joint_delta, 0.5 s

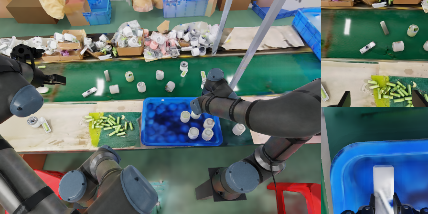R joints -67 -100 -128 -41 90 117, 455 -307 30, 0 0 -100, -100 8 0, 28. L joints -44 -52 -110 -86 70 41, 370 413 426, 48 1 -88, 2 -100 0, 88. Camera -98 -22 975, 51 -1 -86, -5 -100 -2

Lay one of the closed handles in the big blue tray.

R500491497512500501483 L500500500500500500501
